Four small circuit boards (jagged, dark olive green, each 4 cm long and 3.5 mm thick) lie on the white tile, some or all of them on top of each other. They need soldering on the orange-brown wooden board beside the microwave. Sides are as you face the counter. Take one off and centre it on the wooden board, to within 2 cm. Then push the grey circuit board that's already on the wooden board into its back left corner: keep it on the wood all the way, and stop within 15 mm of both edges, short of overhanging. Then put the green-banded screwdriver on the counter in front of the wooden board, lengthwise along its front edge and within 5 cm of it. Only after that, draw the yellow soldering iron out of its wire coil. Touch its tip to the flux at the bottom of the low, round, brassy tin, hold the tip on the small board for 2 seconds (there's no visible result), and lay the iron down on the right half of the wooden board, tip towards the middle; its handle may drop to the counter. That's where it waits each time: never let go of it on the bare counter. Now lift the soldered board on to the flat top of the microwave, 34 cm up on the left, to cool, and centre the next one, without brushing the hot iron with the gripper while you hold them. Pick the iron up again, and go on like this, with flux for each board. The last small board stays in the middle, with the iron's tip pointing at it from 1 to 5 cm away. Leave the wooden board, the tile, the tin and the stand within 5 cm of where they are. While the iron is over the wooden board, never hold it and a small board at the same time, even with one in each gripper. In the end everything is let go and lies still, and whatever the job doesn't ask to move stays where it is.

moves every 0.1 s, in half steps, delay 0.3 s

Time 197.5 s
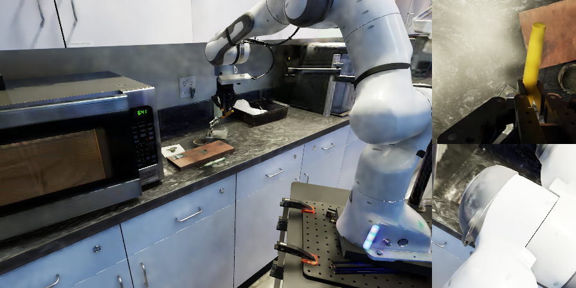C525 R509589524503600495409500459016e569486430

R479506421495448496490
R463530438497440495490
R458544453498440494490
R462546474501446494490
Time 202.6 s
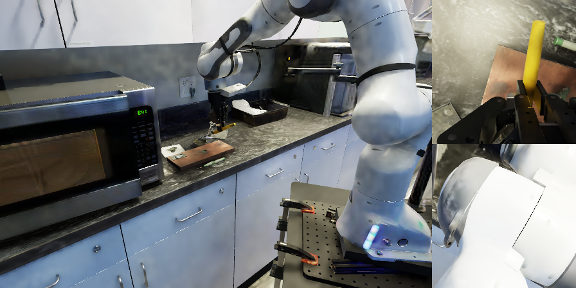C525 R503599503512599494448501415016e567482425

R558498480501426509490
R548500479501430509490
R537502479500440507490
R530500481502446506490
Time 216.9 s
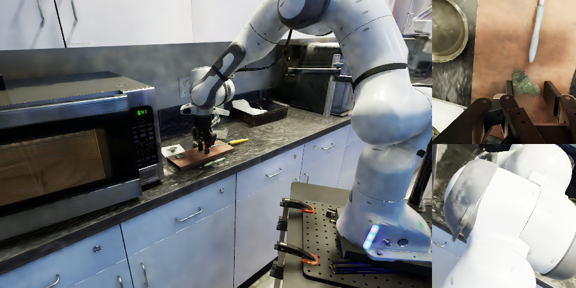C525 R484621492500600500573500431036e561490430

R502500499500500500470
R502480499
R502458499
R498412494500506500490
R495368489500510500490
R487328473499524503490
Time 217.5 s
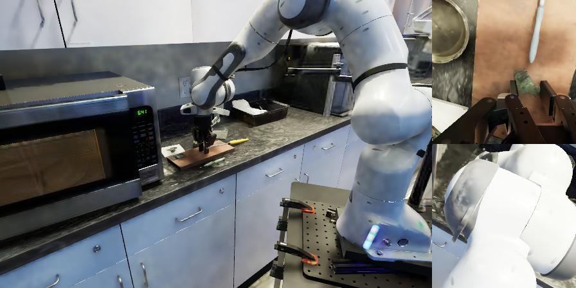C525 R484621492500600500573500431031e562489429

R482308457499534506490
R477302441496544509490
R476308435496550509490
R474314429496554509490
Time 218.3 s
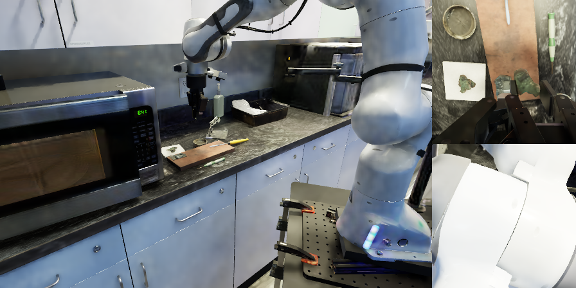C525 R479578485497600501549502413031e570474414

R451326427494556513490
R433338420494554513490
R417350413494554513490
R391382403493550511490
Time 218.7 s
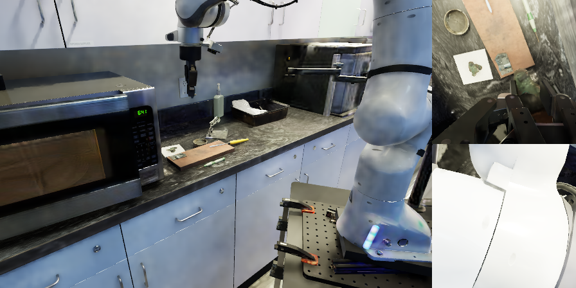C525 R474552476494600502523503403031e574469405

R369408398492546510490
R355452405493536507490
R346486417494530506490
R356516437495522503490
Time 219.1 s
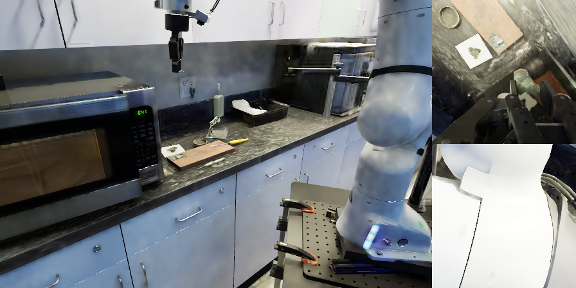C525 R463530464490599504496503400031e573468400

R371530449497516502490
R395534465497512502490
R416532472498508501490
R441530481498506501490
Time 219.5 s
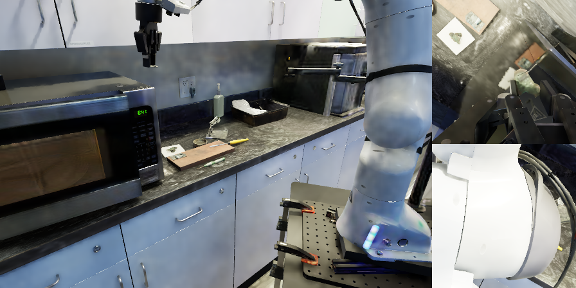C525 R445527450488599504481501402031e565472402

R459528488
R471526492
R478522495
R479518497
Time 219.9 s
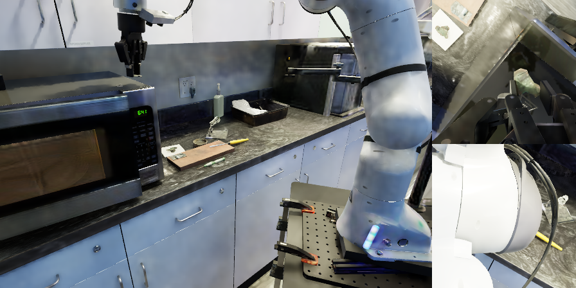C525 R435533446488599503476500403031e556478404

R479516497502498506490
R481516496503498505490
R482516495503498505490
R485512495
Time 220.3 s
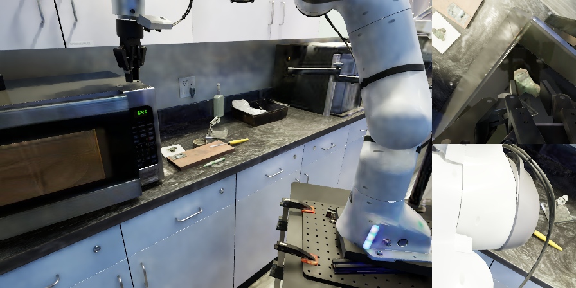C525 R434536446489599502475500403031e555479405

R487508494
R487506494
R487504494
R490504495
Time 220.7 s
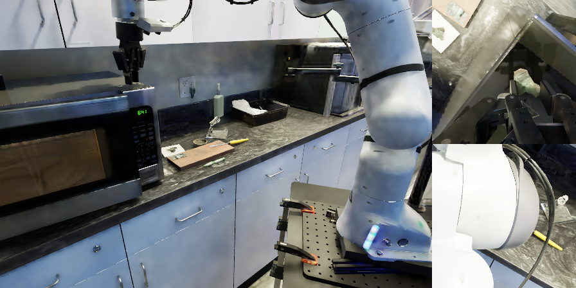C525 R433538446489599502475500403031e554479405

R495502496
hold
R504498502
R505496504
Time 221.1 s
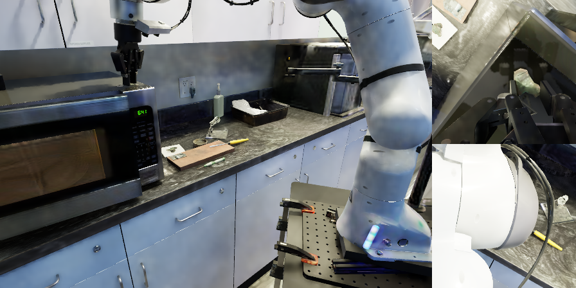C525 R432539445487599503476500403031e554479405

R506496501
R504496500
R503496498
R503498498
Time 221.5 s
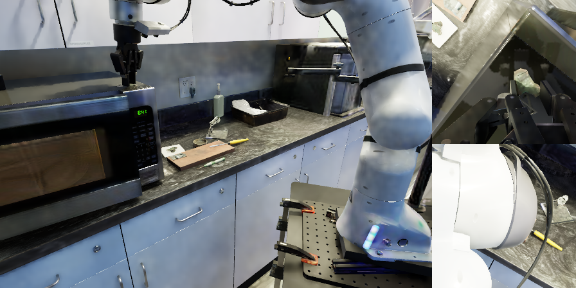C525 R431539445487599504476500403031e554479404

R503498498
hold
R502500499500500500514
R502500499498500501512
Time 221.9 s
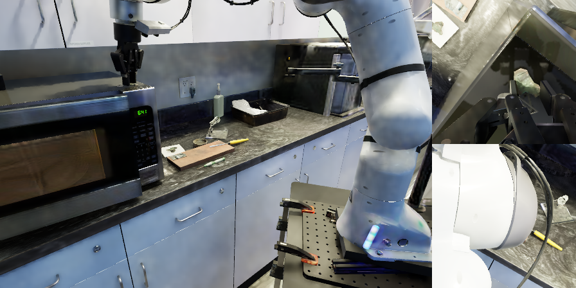C525 R431538445487599504476501403031e554479404

R502500499498500501512
R499500498498500501505
hold
hold
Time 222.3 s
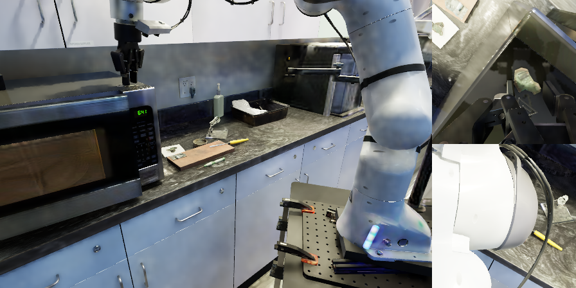C525 R432538445487599504476501403041e555479404

hold
R500480500498500501519
R501460502498500501519
R536442520498500501515
R570430539497500499506
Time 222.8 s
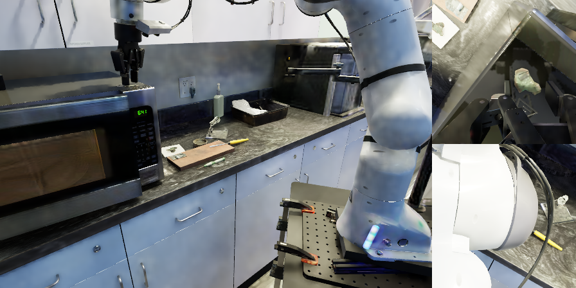C525 R432538445487599504476501403045e555479404

R615448562
R648470577
R655516589497502495500
R649550593498506497500
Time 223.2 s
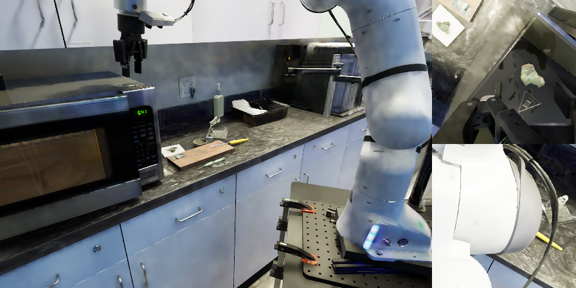C525 R435531449485599505474501403062e558476403

R604594590499512498500
R569626587497516499500
R523650578497520499500
R491660572498524501500
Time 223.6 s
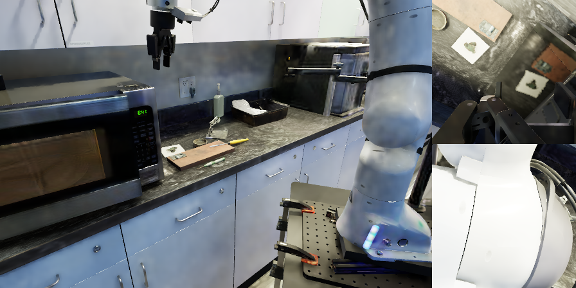C525 R456531464487599505470501405062e569470402

R465664572498528501500
R452666573498530501500
R445666577500530500500
R442664584502532499500
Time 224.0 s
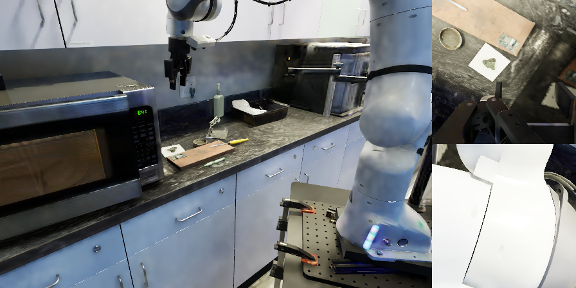C525 R463552477488599506459500409062e570471406

R437662587503532498500
R431660589502532496500
R431654586502530496500
R432650583503528498500
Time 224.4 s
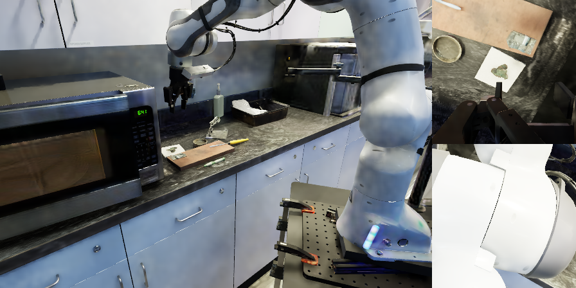C525 R460576487488599506444498417062e562479414

R437634573503522498500
R445618563505518497500
R453598549505512497500
R460582537506508498500
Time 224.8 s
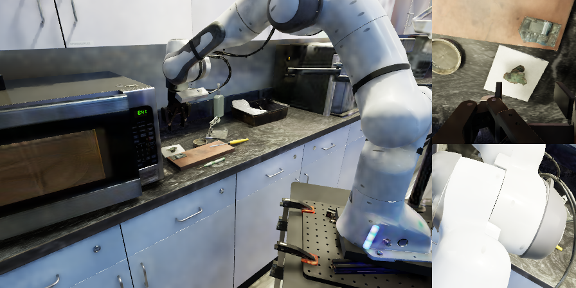C525 R455598497489599507432498427062e552492423

R465566527504504500500
R472558520
R476548515
R480542513
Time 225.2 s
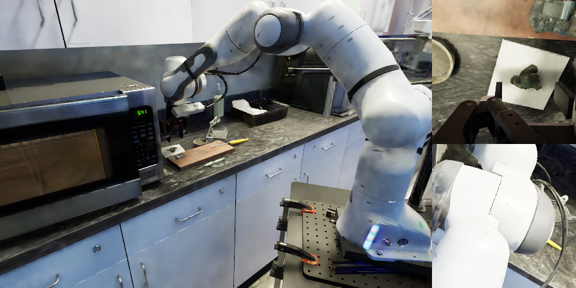C525 R451612502490599508427498431062e546503428

R481536512
R481532512
R483530511
R482528509
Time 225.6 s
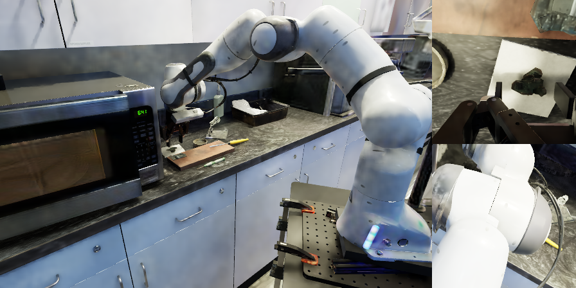C525 R450617503490599508427498432062e544507429

R482524509
R482520509
R482518509
R483516511
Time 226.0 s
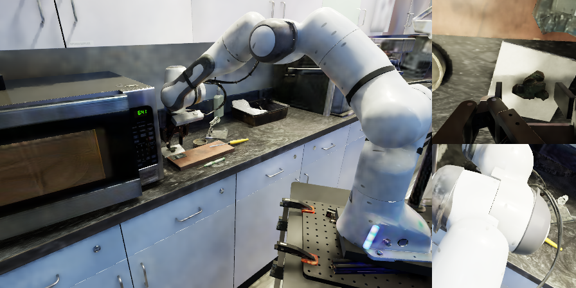C525 R450620503489599508427498432062e544508429

R483516511
R485514510
R486508509
R493500507
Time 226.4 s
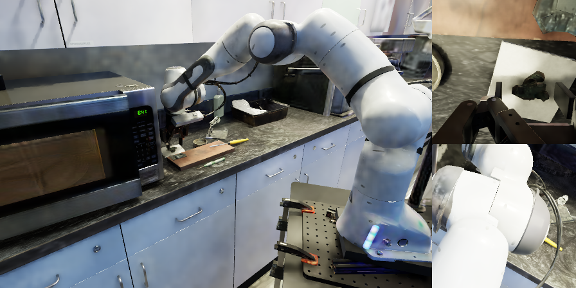C525 R450621503490599509427498432062e543509429

R498494504
R503490501
R506492498
R507494496
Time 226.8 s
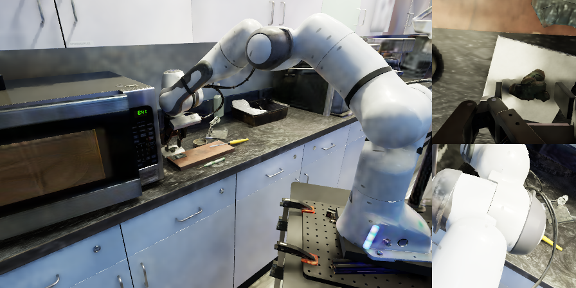C525 R448623504490599510427500432062e542513430

R507498496
R506498494
R504498495
R504498495
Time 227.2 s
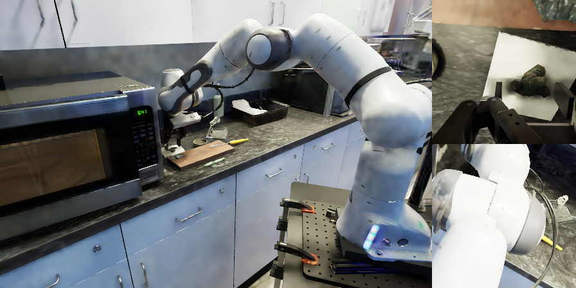C525 R447622505490599510427500432062e542513430

R504498495
R502498496
R502498496
R502498496
R502498496
R502498496
R502498496
R504496495
R502496496
R502498496
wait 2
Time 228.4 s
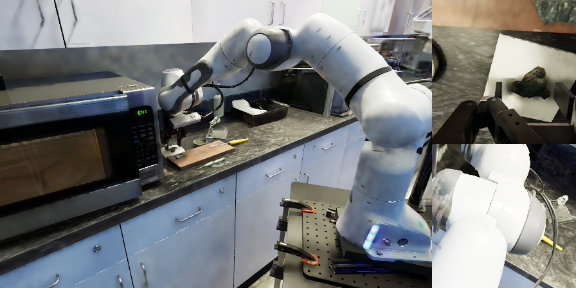C525 R448622504491599510427500432062e542513430

hold
hold
hold
hold
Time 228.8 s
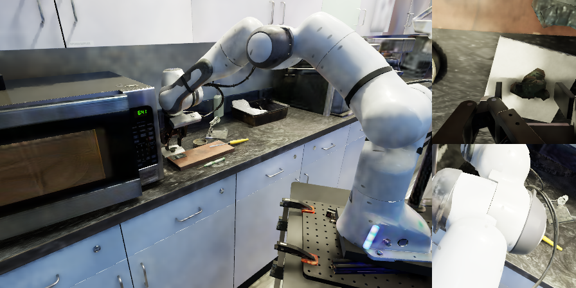C525 R448622504491599510427500432062e542512430

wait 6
R497500502500498500460
R497500502500498500460
R497500502500498500460
R497500502500498500460
R497500502500498500461
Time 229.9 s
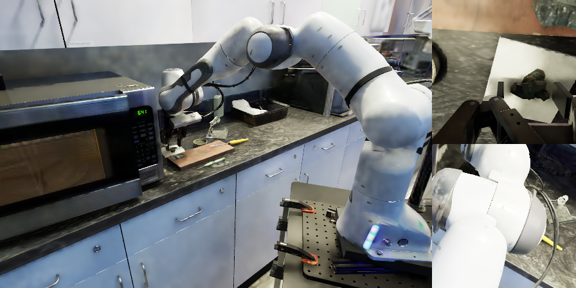C525 R448622504491599510427500432053e542512430

R497500502500498500461
R497500502500498500461
hold
R501482502
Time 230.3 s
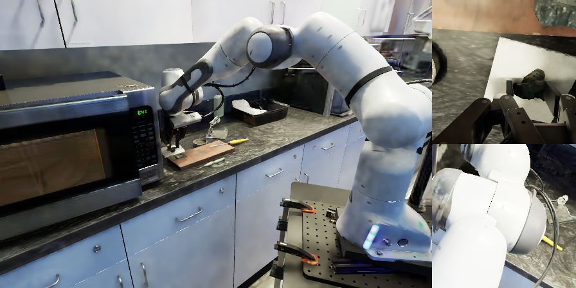C525 R448622504491599510427500432040e542512430

R504464500500494500490
R531452490500474500490
R558444480499454498490
R593452467498436497490
R616460460499426498490
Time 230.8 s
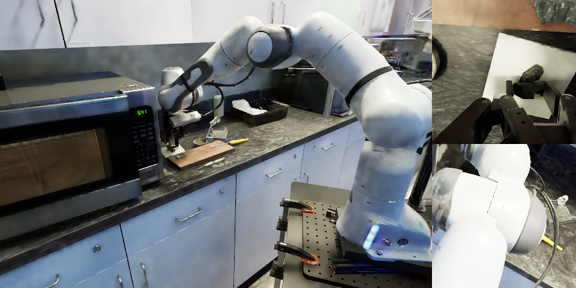C525 R448620504490599510428500430040e543511430

R629472454499420498490
R632480447500418500490
R624488445500422500490
R613490447503426501490
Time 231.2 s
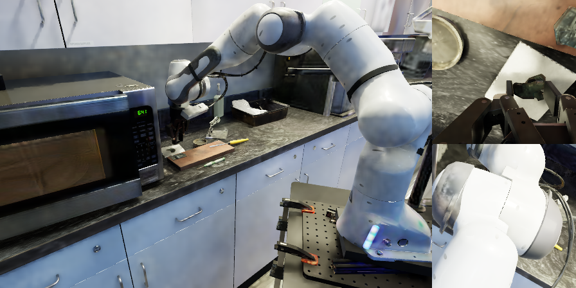C525 R456614503488599506452500412040e550502430

R596496454503438501490
R583500459503446501490
R567506467504456502490
R556512472504464502490
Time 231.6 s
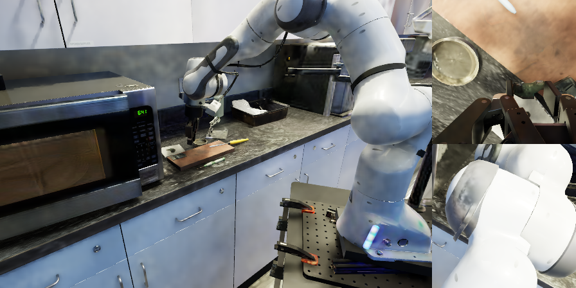C525 R471612498487599500488499401040e561492431

R541520479504474502490
R531526485504484502490
R520524490504490502490
R513522494504494502490
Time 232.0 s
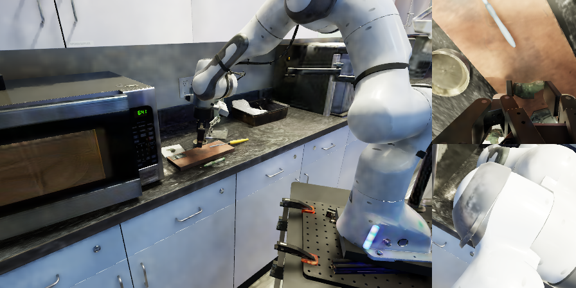C525 R480614494487599497509498400040e566488431

R508520497
R506520501
R504520502
R505522504
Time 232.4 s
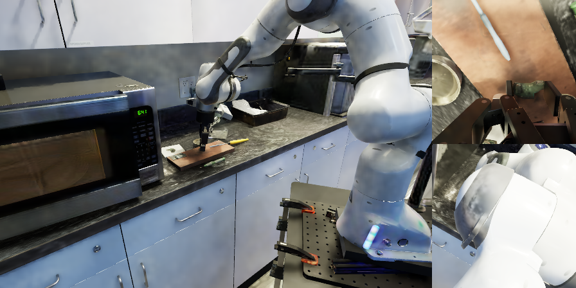C525 R482617492487599497514499401040e567488431

R503518505
R503514505
R504510507
R504508507
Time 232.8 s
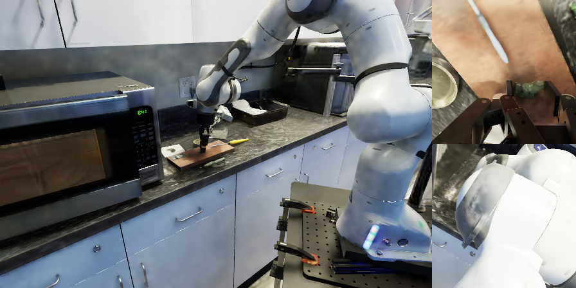C525 R482619491487599497514499401040e567488431

R504508507
R505508504
R504508502
R503504501
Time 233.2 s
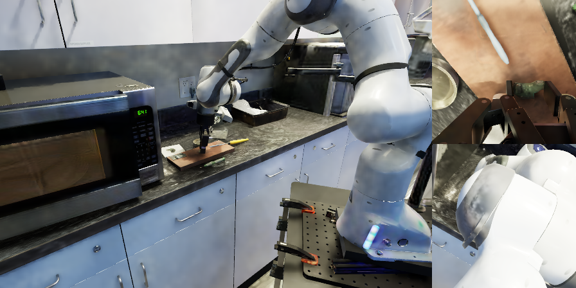C525 R482619492487599497515499401040e566488432

hold
hold
hold
hold
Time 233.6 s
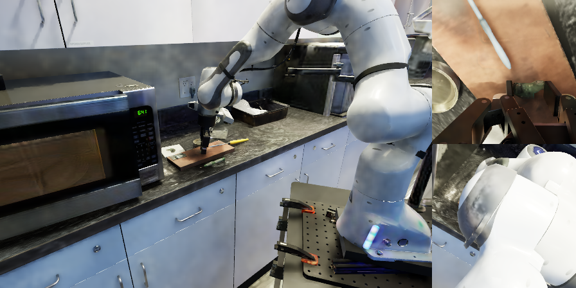C525 R483621492486599498515500401040e567489432

R500498500500500500514
R500498500500500500512
R499498498500500500512
R500498500500500500505
hold
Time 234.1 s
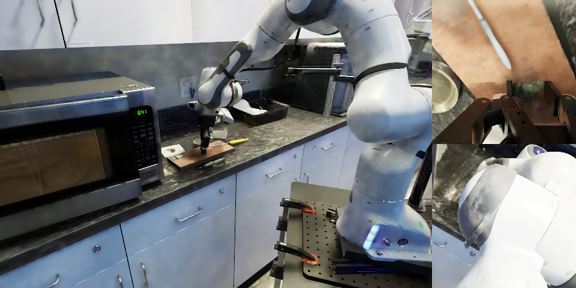C525 R483621492486599498515500401043e567489432

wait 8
R501476502
R504456502
R537442529495486508500
R573436551491472515500
R616456578485460521500
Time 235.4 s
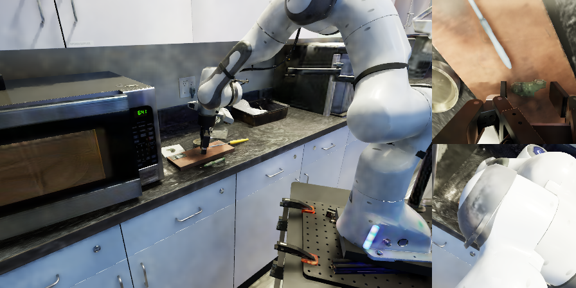C525 R483620492486599499515501401052e568488432

R643478594481454526500
R641498593480450529500
R622506588480450532500
R586514576481456531500
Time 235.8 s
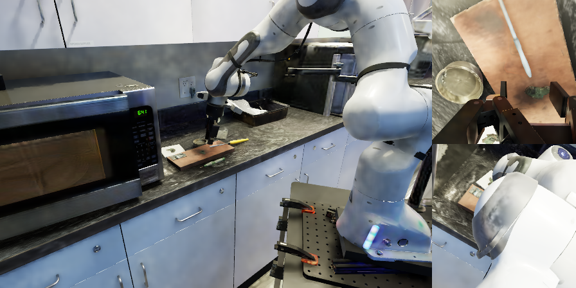C525 R492612502480598495529501404052e576486434

R557520568481462531500
R530528552484468527500
R515532543484474524500
R498536527487484517500
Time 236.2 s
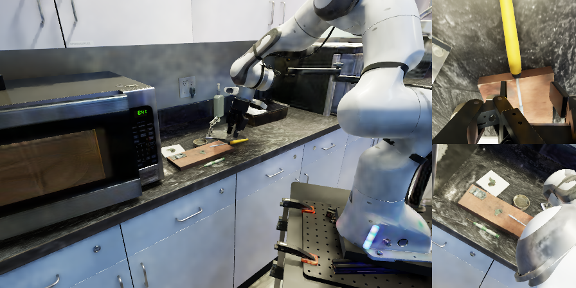C525 R517612516472595483551499414052e591489441

R488538519490490514500
R482536509490494511500
R481532503491496508500
R484528501492498505500
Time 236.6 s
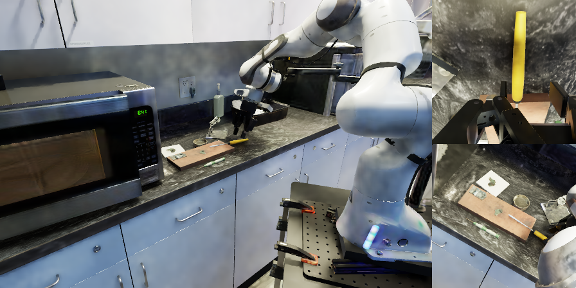C525 R523616522467591476561501421052e596497448

R484524501493498504500
R487520501495500503500
R487518501495500503500
R486514504
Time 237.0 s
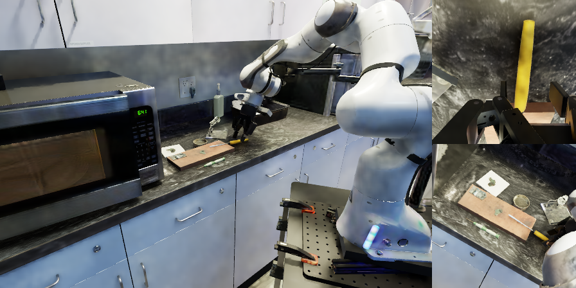C525 R523621523466590474562501422052e597500450

R487512506
R487510506
R487508506
R486508504
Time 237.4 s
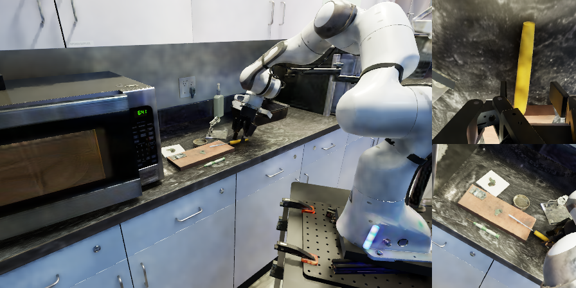C525 R522622522465590473562500422052e597501451

R488508503
R491506501
R496502500
R500500500
